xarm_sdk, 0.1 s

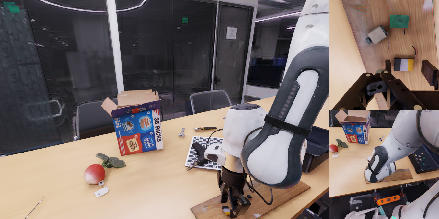R 348 118 32, 0 1 -100, -94 33 0, 51. Camera 106 480 506, 83 -46 -32, -49 -87 -2
arm.set_servo_cartesian([347.5, 117.6, 32.4, 179.8, 0.3, -109.5])
arm.set_gripper_position(494)

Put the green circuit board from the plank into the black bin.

arm.set_servo_cartesian([351.5, 120.7, 24.4, 179.8, -0.1, -109.9])
arm.set_gripper_position(500)
